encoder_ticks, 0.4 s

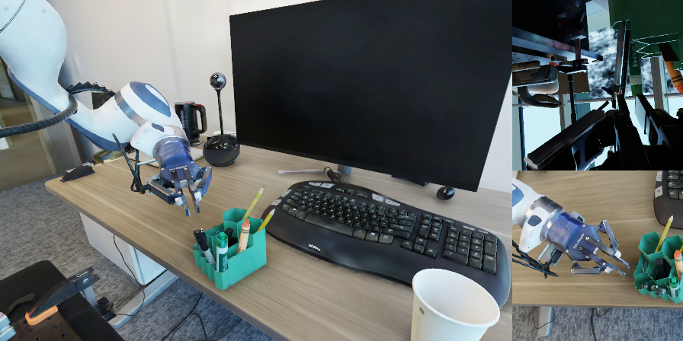R joints 44 60 -26 -79 -20 81 146, 527 66 126, -39 -83 -39, 89 -45 6, 15. Camera 258 -332 388, 70 60 -38, 64 -77 -4
2554,2729,1750,1154,1815,2972,3705,15

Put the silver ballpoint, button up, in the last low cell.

2592,2508,1742,964,1858,3100,3716,50
